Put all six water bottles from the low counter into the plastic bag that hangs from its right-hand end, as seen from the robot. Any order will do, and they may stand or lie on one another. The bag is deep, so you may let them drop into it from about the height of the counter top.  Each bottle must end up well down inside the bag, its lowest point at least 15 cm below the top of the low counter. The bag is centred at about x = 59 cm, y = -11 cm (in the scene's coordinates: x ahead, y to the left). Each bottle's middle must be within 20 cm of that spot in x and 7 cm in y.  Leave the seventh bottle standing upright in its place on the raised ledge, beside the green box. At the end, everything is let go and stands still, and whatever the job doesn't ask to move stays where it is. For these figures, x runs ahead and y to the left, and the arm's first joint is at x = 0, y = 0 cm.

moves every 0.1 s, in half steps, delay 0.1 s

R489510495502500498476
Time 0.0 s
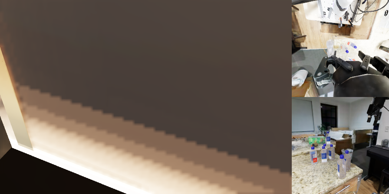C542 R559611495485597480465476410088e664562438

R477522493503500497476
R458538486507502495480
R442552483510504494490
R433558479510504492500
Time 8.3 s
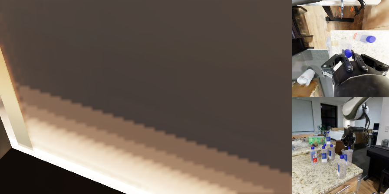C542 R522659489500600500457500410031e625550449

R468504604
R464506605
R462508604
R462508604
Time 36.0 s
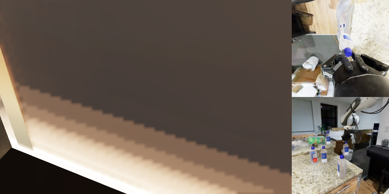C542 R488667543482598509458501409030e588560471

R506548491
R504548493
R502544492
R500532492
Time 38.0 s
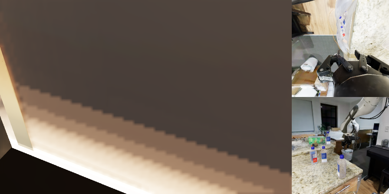C542 R488682542480598509458500409064e584563473

R503492497
R503492497
R503494497
R502498498
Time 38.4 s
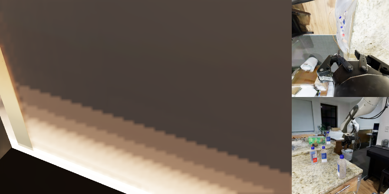C542 R489681542480597509458500409064e584563473

hold
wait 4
R506494485
R511488470
R521478445499500496500
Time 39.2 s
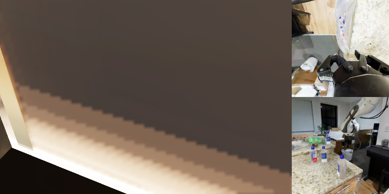C542 R489681541480598509459500409064e586562472

R529468429
R537462418497502493500
R544460414498504491500
R548458417498504491500
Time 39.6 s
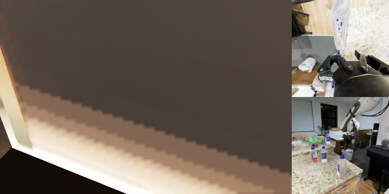C542 R491677530481598507461499408064e591558467

R550458417500506492500
R549460419500506492500
R549460419500506490500
R547460419500506490500
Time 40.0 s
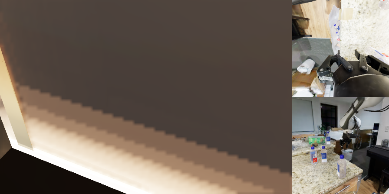C542 R497672517484599505461498408064e599554462

R547460420500506492500
R545460422500506492500
R546462424500506492500
R546462424502506492500
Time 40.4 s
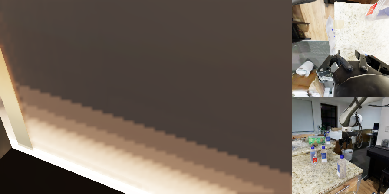C542 R502667504488599503461498408064e608551457

R544464424502506492500
R545466422502506490500
R545468422500506490500
R544472424502506490500
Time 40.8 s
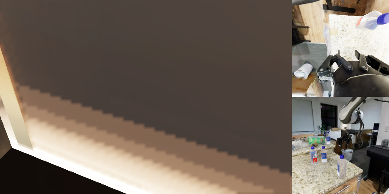C542 R507662491491600501462498408064e616550453

R542474425502508492500
R542478425504508493500
R542482423503508495500
R542484423503508495500
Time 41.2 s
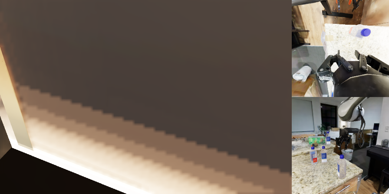C542 R513660478495600500461498408064e623550450

R540486425501508494500
R530488447501508496500
R525490454501508496500
R521492462500508498500
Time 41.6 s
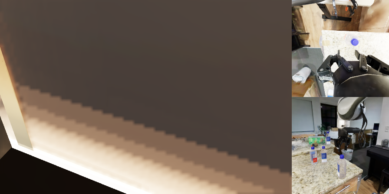C542 R517659468497600500462499408064e629550448

R519494461500508498500
R516494465500508498500
R512492474500508498500
R509490479500508498500
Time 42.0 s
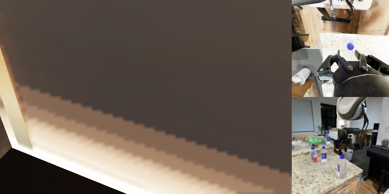C542 R520660462498600500462499408064e631550447

R508490483500508498500
R506492481500508498500
R506492481500508498500
R507492479500508498500
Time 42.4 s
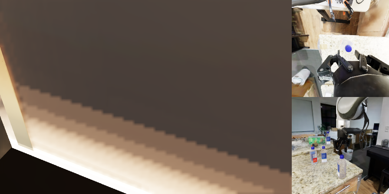C542 R521660460499600499462499408064e632550446

R506492481500508498500
R505490489502508498500
R501490494502508498500
R500490498502508498500
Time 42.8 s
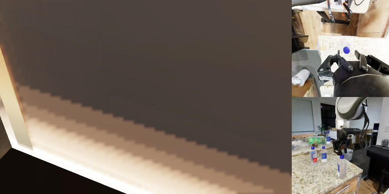C542 R522660457500600499462499408064e633551446

R500490498502508500500
R500490500502508500500
R500490500
R500492500
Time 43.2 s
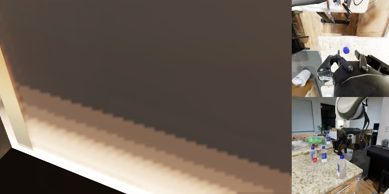C542 R522660457500600499459499409064e634551446

R498496502
hold
hold
R497500503
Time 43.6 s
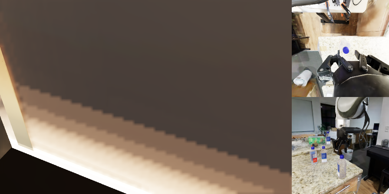C542 R522659457499600500458499409064e634551446

R497500503
hold
hold
hold
hold
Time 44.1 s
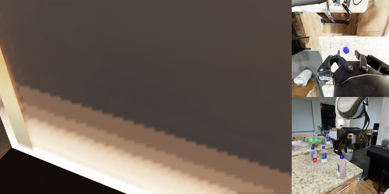C542 R522659457499600500458500409064e634551446

R498516502
R498532502
R495546503
R495556503
R493556503
R495550503
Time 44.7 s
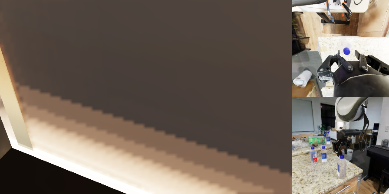C542 R522664457501600500458500409064e631550447

R495534503
R495522503
R496514501
R496510501
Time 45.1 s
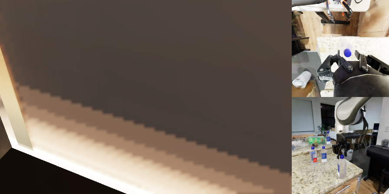C542 R522667457502600500458500409064e629550447

R498510502
R498510502
R500510502500500502460
R500508502500500502460
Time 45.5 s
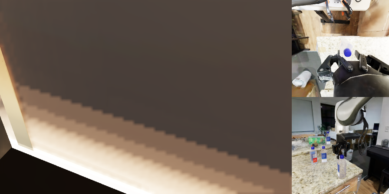C542 R521668458500600500458500409061e628550447

R500504500500500500460
R500502500500500500460
R500500500500500500460
R500500502500500500469
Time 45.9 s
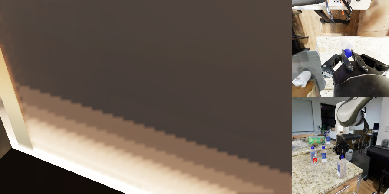C542 R522668458500600500458500409031e628550447

R500500502500500500469
R500500502500500500469
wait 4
R500482502
R500464500
R500448500
R502432500
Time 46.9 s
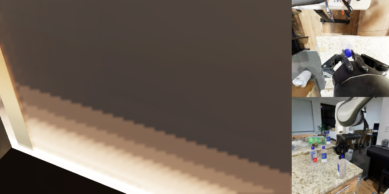C542 R521667458499600500458500409031e629550447

R504442499
R508456500
R511472498
R511482498
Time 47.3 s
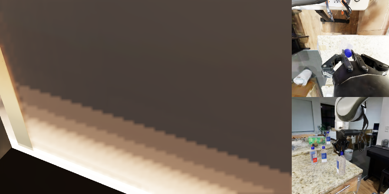C542 R520662458499600500458500409031e631550446

R511484498
R511484498
R506484499
R504486501
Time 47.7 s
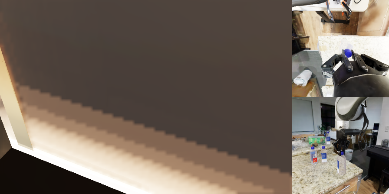C542 R521661458500600500458500409031e632550446

R502492500
hold
hold
hold
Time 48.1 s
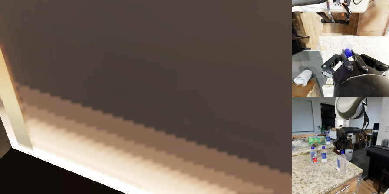C542 R522660458500600500458500409031e633551446

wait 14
R496500516
R494500534
R492500560
R488500579
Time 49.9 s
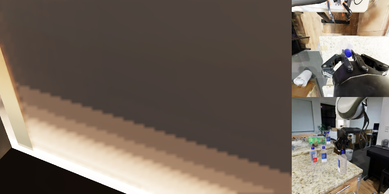C542 R522660461500600499458500409031e632550447

R483498591
R478498596
R476498595
R474498595
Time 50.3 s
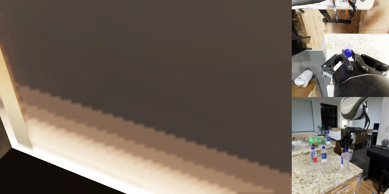C542 R522660475500600499458499409031e630550448

R475498593
R475498593
R474500595
R474500595
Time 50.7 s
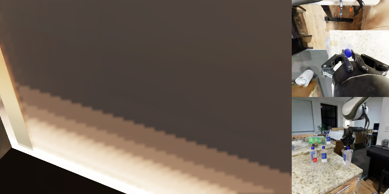C542 R520660488500600499458499409031e625550451

R474500597
R472500596
R472498596
R472498596
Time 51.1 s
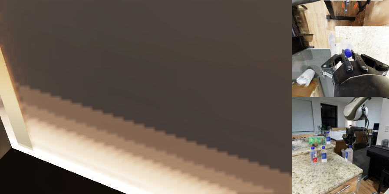C542 R519660502500600499458499409031e619550454

R473500599
R473500599
R476500597
R474500597
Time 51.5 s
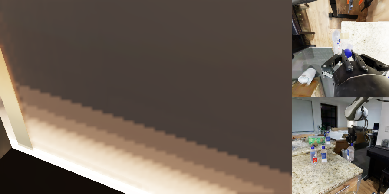C542 R517660516499600499458499409031e613551458

R475510591
R475522584
R476548560
R475566535
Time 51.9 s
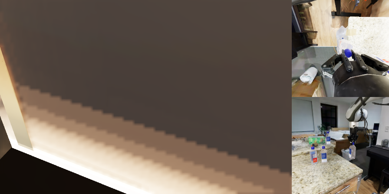C542 R517662529500600500458500409031e606552462

R476558517
R476554505
R477546501
R480540497
